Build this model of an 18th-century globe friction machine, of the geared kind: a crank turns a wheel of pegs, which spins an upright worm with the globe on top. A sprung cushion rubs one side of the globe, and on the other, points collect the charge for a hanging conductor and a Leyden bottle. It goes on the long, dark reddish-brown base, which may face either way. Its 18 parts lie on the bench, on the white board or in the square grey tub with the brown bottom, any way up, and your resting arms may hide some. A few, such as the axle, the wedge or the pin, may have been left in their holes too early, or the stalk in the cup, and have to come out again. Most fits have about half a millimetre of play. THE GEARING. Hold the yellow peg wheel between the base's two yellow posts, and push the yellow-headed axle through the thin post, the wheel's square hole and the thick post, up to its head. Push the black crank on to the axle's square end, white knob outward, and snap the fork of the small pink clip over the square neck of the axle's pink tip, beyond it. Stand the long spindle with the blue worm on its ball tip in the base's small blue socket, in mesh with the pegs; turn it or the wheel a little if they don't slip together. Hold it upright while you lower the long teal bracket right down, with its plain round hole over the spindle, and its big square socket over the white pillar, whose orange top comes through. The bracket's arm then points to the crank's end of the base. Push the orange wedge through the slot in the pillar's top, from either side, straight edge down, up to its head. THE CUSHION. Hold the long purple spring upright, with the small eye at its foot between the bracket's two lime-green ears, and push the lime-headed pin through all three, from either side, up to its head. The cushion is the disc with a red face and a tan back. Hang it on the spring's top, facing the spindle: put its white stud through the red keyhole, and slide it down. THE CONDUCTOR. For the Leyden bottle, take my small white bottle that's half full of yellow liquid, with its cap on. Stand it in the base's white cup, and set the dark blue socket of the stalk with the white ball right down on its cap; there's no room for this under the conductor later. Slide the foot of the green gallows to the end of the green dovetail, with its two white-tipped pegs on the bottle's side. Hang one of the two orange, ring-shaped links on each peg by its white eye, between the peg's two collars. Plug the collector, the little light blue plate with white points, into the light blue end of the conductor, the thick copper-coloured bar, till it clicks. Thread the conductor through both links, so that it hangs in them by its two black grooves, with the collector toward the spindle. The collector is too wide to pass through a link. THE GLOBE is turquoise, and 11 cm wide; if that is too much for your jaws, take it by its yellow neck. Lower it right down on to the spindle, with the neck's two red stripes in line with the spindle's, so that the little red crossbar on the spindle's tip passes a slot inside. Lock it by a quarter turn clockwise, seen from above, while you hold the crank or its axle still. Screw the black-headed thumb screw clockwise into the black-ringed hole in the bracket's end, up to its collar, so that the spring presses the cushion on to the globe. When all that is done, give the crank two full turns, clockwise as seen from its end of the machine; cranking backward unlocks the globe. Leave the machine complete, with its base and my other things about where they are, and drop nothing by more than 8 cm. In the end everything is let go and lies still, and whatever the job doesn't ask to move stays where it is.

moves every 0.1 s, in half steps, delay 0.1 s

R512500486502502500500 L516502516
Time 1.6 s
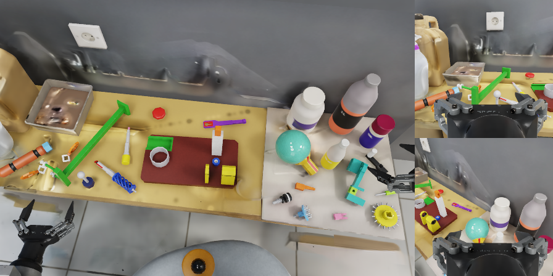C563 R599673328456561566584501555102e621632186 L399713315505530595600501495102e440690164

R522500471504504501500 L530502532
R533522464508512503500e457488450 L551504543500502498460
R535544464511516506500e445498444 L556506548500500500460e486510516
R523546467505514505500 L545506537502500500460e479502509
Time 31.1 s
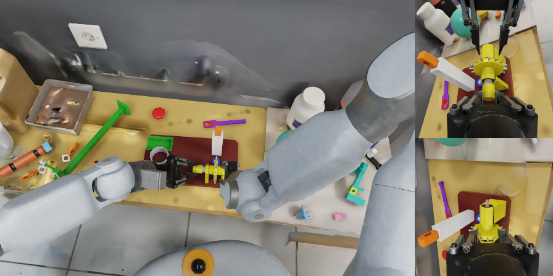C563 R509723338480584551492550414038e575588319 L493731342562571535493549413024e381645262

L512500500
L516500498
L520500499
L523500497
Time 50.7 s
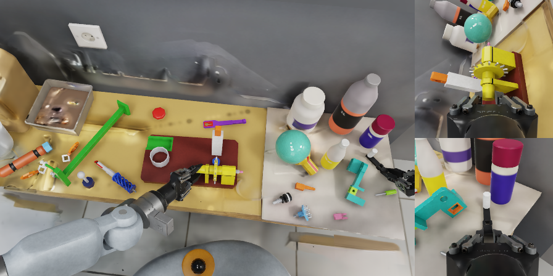C563 R640746347457565562583502555018e640632245 L495731343561542567498586449024e380656253

L510504499
L510504499
L510504499
L510504499
L510504499
L510504499
L510504499
L510504499
L510504499
L510504499
L510504499
L510504499
L510504499
R498488500508500501490 L510504499
R496476499516500500490 L510504499
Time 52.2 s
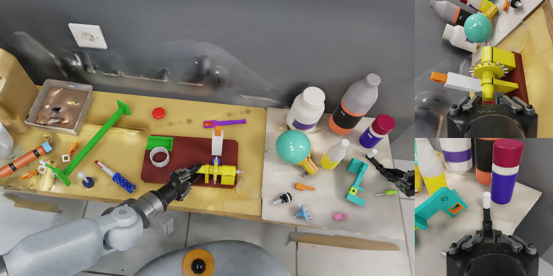C563 R640745347457565563583502556018e640632245 L495731343561542567498586449024e380656253

R487460492524500499490 L510504499
R478448485531498498490e499500435 L510504499
R462434470533496494490e495500402 L510504499
R452414471537498493490 L510504499
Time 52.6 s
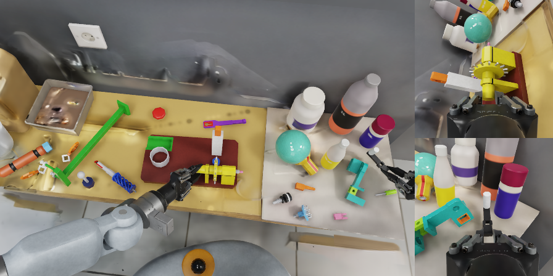C563 R636737345457553573582489556018e640631236 L495731343561542567498586449024e380656253

R433404473536494489490 L510504499
R427406470534494485490e470504381 L510504499
R419408471534494485490e460518379 L510504499
R418408477535494483490 L510504499
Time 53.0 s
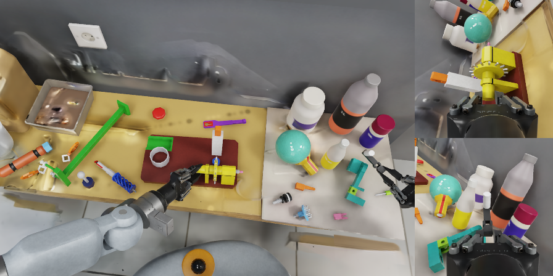C563 R623720339458538582576466555018e636630214 L495731343561542567498586449024e380656253

R412412482533490478490 L510504499
R412420480531490478490e451524416 L510504499
R414430482529490478490e450532424 L510504499
R419432489530490476490 L510504499
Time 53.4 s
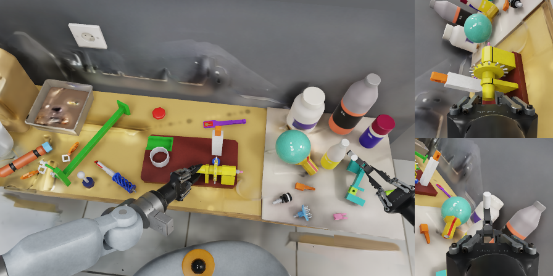C563 R606706333457527586564442550018e627633196 L495731343561542567498586449024e380656253

R424442494526490475490 L510504499
R432454497521490477490 L510504499
R450466499516492484490 L510504499
R450470499516492484490 L510504499
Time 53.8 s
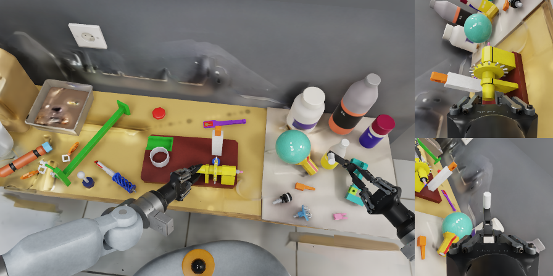C563 R591696331454521586548424544018e620638187 L495731343561542567498586449024e380656253

R442472498519488476490 L510504499
R456478500514492486490e498502498 L510504499
R459482504514492484490e507496507 L510504499
R442490498516484474490 L510504499
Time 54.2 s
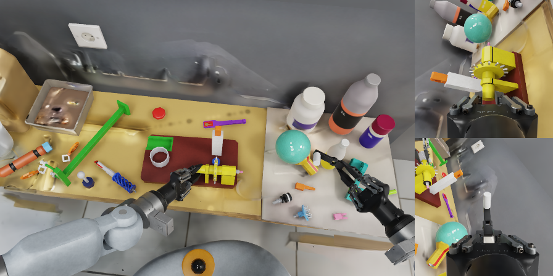C563 R581692331452518586533413537018e618641185 L495731343561542567498586449024e380656253

R435486501520482472490 L510504499
R438486508520482472490 L510504499
R444492508520482474490e526496532 L510504499
R444494510520480474490e537486541 L510504499
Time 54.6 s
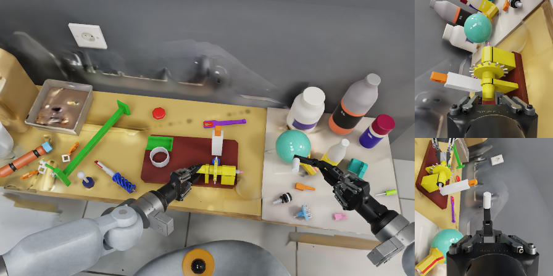C563 R569691332445519581509404528018e618643187 L495731343561542567498586449024e380656253

R445508504516478472490 L510504499
R449506507516478474490 L510504499
R454506512518478474490e535496553 L510504499
R456508514518476474490e540488562 L510504499
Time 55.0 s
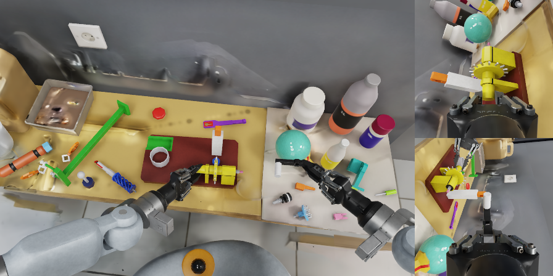C563 R559692333436521574485402515018e625642196 L495731343561542567498586449024e380656253

R460520511514474474490 L510504499
R466520513516476474490 L510504499
R470518516515476476490 L510504499
R470520514515474478490e532484575 L510504499
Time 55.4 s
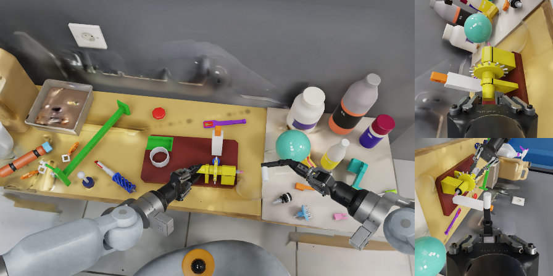C563 R550696335428527564465406499018e632641208 L495731343561542567498586449024e380656253

R474522515515472476490e533476583 L510504499
R474528513513472476490 L510504499
R478526515513472478490 L510504499
R480526515513470480490 L510504499
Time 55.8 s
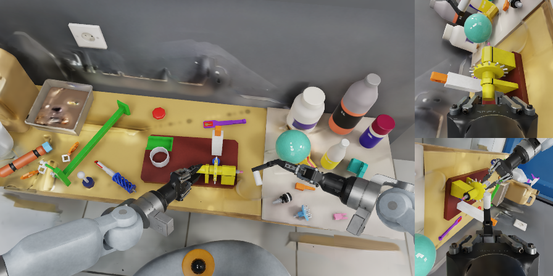C563 R543700336421533552451415481018e637637224 L495731343561542567498586449024e380656253

R482526516513468480490 L510504499
R484528514513468480490 L510504499
R486528514513468480490e502438615 L510504499
R488530514513468480490e493432620 L510504499
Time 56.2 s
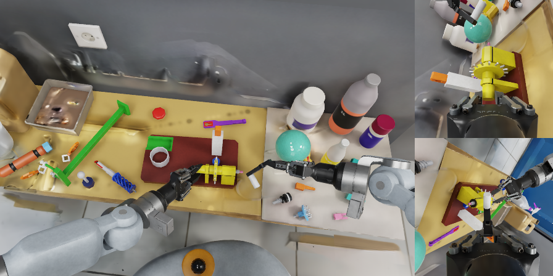C563 R539705338416541536447425461018e640629244 L495731343561542567498586449024e380656253

R488534511511466481490 L510504499
R491534509509466481490 L510504499
R493534509509464481490 L510504499
R492530511508464485490 L510504499
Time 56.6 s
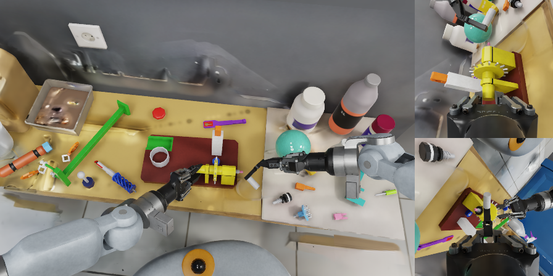C563 R535711339415549517451436441018e636617268 L495731343561542567498586449024e380656253

R494532511508464485490 L510504499
R496530512508464485490 L510504499
R496526512508464487490 L510504499
R496526514506464487490 L510504499
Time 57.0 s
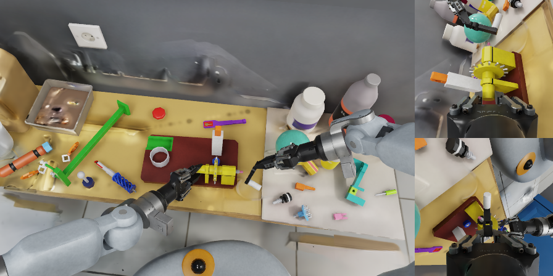C563 R533717340418557497463443426018e626611287 L495731343561542567498586449024e380656253

R496524512506462489490 L510504499
R496522514505462491490e442506567 L510504499
R496520514503466490490e446512557 L510504499
R494516513501468492490 L510504499
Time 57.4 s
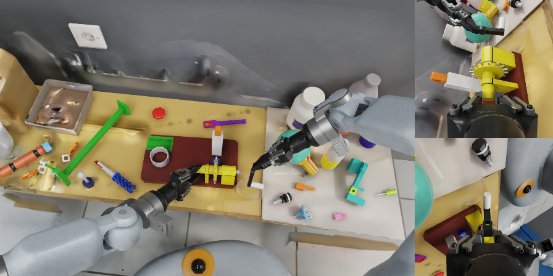C563 R532721340426563476482448417018e615610301 L495731343561542567498586449024e380656253

R492514511501480496490 L510504499
R494514513502494498490 L510504499
R497512508 L510504499
R495508507502498500490 L510504499
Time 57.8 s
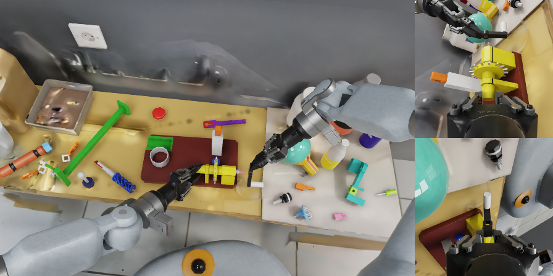C563 R530724341431565468491448415018e608611309 L495731343561542567498586449024e380656253

R493506507502496500490 L510504499
R495506507 L510504499
R495508507 L510504499
R497504506500500498490 L510504499
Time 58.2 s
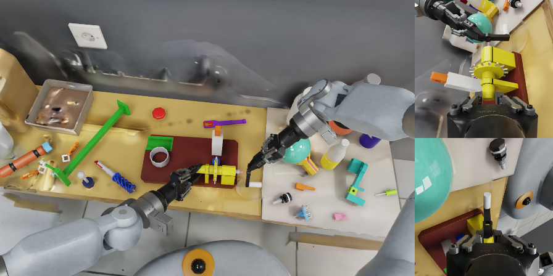C563 R529726341432565466493448415018e606612310 L495731343561542567498586449024e380656253

R497500506 L510504499
R499498508 L510504499
R501498508 L510504499
R501498508 L510504499
